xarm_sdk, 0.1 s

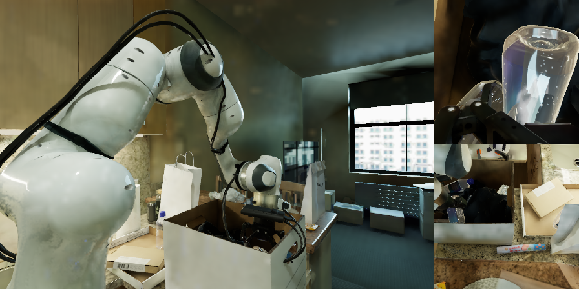R 549 -47 124, -21 4 -98, -20 98 8, 88. Camera -106 -354 514, 80 59 0, 59 -80 -1
arm.set_servo_cartesian([548.6, -46.9, 123.7, 175.4, -11.4, -167.7])
arm.set_gripper_position(847)

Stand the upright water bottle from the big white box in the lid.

arm.set_servo_cartesian([545.1, -46.7, 123.8, 175.4, -11.4, -167.3])
arm.set_gripper_position(466)
